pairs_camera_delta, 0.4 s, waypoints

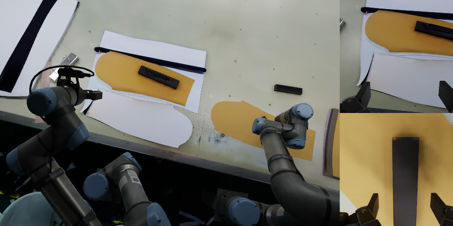R 567 79 1244, 0 29 96, -86 48 -15, 70. L -331 -87 913, 7 -19 98, 99 12 -5, 88. Camera 1261, 0 -29 -96

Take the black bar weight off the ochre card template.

R: position x=+0 y=+8 z=+25 grip=-40
